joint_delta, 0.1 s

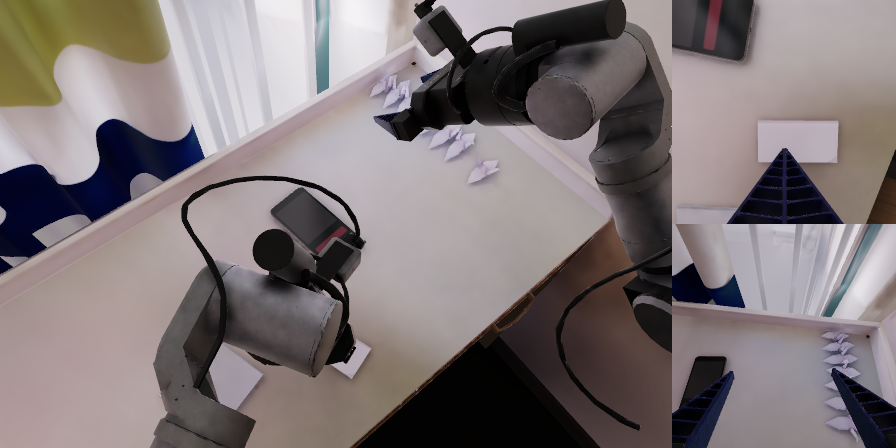R joints -27 -12 -9 -114 -14 80 -93, 534 -237 188, 80 10 -60, 13 -99 2, 103. L joints -50 37 -50 -97 57 75 102, 373 39 46, 11 -33 -94, -95 -32 0, 0. Camera 197 157 713, 39 -31 -87, -62 -78 0

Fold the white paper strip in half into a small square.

L499502500500498499499500
